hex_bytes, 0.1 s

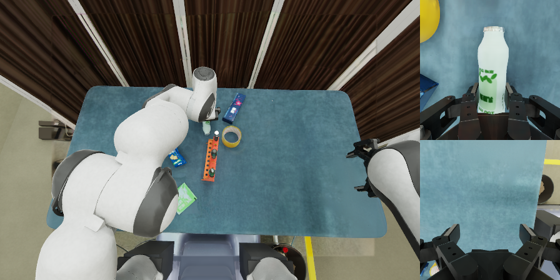R 420 549 102, 0 100 0, 1 0 -100, 85. L -21 830 415, 0 100 0, -99 -1 -10, 34. Camera 848, 0 94 34, 100 0 0

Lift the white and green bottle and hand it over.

7C47DD7F58177CE83000480C7FD78684985279FFFC
